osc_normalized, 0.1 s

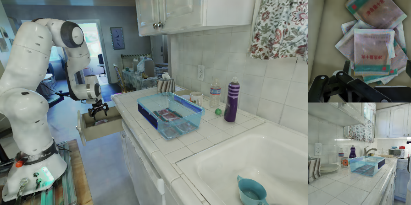R 327 429 -92, 1 11 -99, 99 15 3, 88. Camera 156 -695 438, 47 79 -38, 84 -53 -7

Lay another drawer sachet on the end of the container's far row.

[0.000, 0.002, -0.018, 0.000, 0.001, 0.006, -1.00]
